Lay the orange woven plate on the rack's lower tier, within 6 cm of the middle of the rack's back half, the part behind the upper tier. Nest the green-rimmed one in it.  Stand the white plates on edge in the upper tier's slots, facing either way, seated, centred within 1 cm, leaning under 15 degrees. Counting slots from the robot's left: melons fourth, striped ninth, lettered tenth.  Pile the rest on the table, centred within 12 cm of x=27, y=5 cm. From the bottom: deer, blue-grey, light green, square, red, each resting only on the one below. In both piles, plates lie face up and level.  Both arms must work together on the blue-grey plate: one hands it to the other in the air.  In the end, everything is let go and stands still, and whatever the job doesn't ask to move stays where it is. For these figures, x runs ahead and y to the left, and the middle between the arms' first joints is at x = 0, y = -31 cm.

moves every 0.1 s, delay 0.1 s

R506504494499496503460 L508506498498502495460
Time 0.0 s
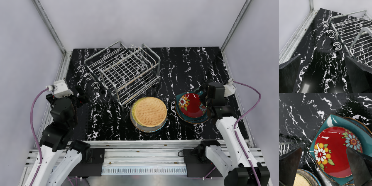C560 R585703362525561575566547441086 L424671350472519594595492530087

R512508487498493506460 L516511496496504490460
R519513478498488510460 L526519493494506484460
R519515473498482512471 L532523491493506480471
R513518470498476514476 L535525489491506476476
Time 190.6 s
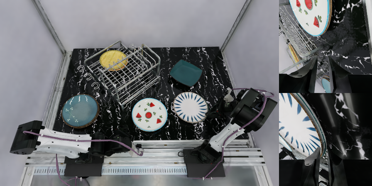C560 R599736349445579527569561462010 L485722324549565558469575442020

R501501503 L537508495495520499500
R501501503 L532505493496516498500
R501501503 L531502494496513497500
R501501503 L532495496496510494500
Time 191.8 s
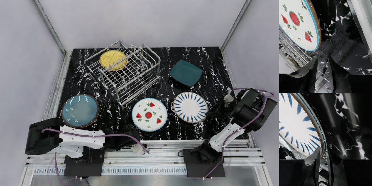C560 R599736349445579527569561462010 L491730327542576550452565442020

R501501503 L527489495497508490500
R501501503 L526490495497508490500
R501501503 L526490495497508490500
R501501503 L526490495497508490500
R501501503 L526489494497508490500
R501501502 L526490494497508490500
R501501502 L525490495497507491500
R501501503 L523490495498506491500
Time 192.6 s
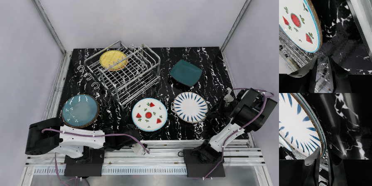C560 R599736349445579527569561462010 L492730327544575549452566442020

R501501503 L522491496498506492500
R501501503 L520492496498506492500
R501501503 L520492495498506492500
R501501503 L520492495497505492500
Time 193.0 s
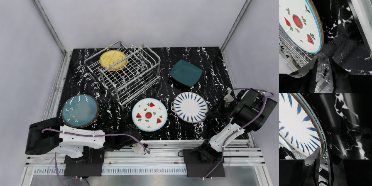C560 R599736349445579527569561462010 L492730327544575549452566442020

R501501503 L519493495497505492500
R501501503 L520493495497505492500
R501501503 L519493495498506493500
R501501503 L519493495498506493500
R501501502 L519493496498505492500
R501501503 L519493495497505492500
R501501503 L519493495497505492500
R501501503 L519493495497505493500
R501501503 L519493495498506493500
R501501503 L519493495498506493500
R501501503 L518494495498506493500
R501501503 L518494495497505493500
R501501502501501500490 L519496497497505494500
R501501502501501500490 L521497499497504495500
R502502502501500499493 L522500501497503496500
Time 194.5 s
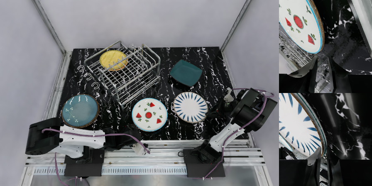C560 R599736349444578527568562462006 L493730327544575549452566442020

R502502501500500499495 L524500502497503496500
R504498499502501497495 L523501502497503496500
R506494498504502496495 L523500502497503496500
R510491495504505495495 L523497500497504494500
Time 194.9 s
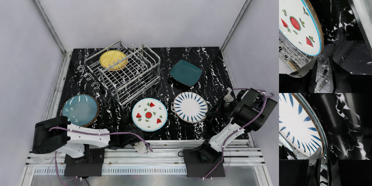C560 R599736349444578528568562461006 L494732329539578549450563440020

R512489494505506494495 L521495499497504493500
R516489493505507494495 L519494497497505492500
R516490494504506495495 L519494497497505492500
R515492495503506496495 L519494496497505492500
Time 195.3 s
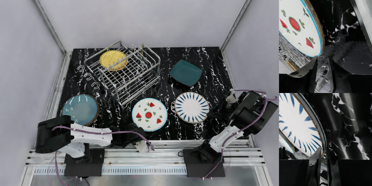C560 R601734348448579533567562459006 L495732330538578549450562440020

R512494495502504496495 L520494496498505492500
R512495495501504497495 L519494496498505493500
R513497495501504497495 L519494496498505493500
R515498494500504497495 L519494496498505493500
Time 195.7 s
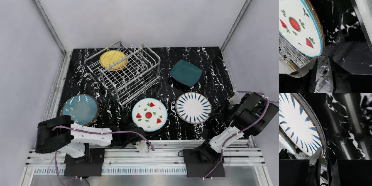C560 R603734347449578536565562457005 L495732330538578549450562440020

R513498495500504497495 L519494496498505493500
R511498496500502496495 L519494496498505493500
R509499497500501496495 L519494496498505493500
R508499497500501496495 L519494496498505493500
